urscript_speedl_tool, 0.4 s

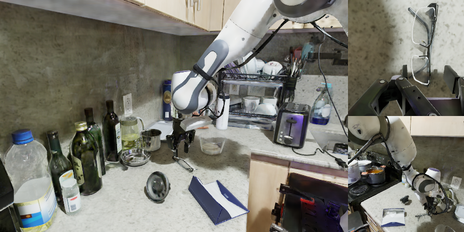R 34 423 778, 1 100 0, -80 1 -60, 54. Camera 474, 0 31 95, 100 -1 0

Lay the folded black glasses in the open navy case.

speedl(in_tool([-0.003, 0.000, 0.030, 0.00, 0.00, 0.00]), a=5)
rq_move(99)
